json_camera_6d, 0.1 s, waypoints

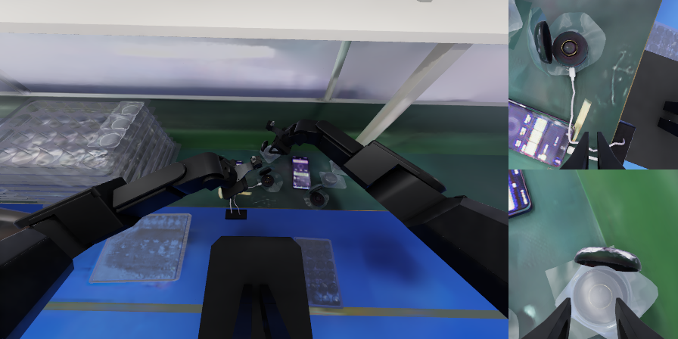R 82 -95 638, -53 24 81, 37 -80 47, 35. L -32 52 473, 43 30 85, 33 82 -46, 6. Base. Camera 569, 1 -49 -87
{"right": {"position": [0.082, -0.095, 0.638], "rotation": [-0.763, -0.551, -0.337, 0.369, -0.801, 0.471], "gripper": 0.035}, "left": {"position": [-0.032, 0.052, 0.473], "rotation": [0.841, -0.479, -0.254, 0.331, 0.825, -0.458], "gripper": 0.006}, "base": [0.000, 0.000, 0.000]}

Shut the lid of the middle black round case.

{"right": {"position": [0.102, -0.101, 0.618], "rotation": [-0.759, -0.561, -0.330, 0.387, -0.797, 0.464], "gripper": 0.037}, "left": {"position": [-0.034, 0.051, 0.474], "rotation": [0.847, -0.469, -0.251, 0.326, 0.831, -0.451], "gripper": 0.007}, "base": [0.000, 0.000, 0.000]}
